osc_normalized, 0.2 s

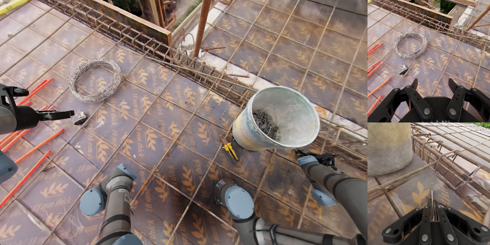R 230 -846 20, 64 7 -76, 29 -94 15, 15. L 376 397 426, 48 -1 -88, -3 -100 0, 87. Camera 178 -109 886, 30 2 -95, -1 -100 -3

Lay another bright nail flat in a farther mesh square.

[0.000, 0.000, -0.010, 0.000, 0.000, 0.000, 0.66, 0.000, 0.000, 0.000, 0.000, 0.000, 0.000, -1.00]
